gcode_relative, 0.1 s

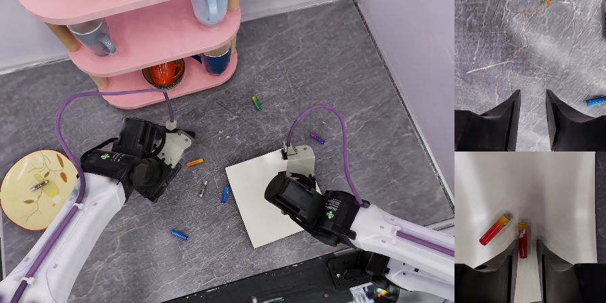R 207 -165 26, 50 -8 -86, -12 -99 2, 20. L 309 142 51, 11 -20 -97, -80 -59 3, 29. Camera 155 13 746, 27 -8 -96, -26 -97 1

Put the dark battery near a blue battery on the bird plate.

T1 G91 G1 X0.0 Y0.3 Z6.6 A0.0 B0.0 C0.0 S20.4
T2 G91 G1 X-3.7 Y-13.7 Z-0.6 A-0.5 B-0.4 C1.2 S29.7
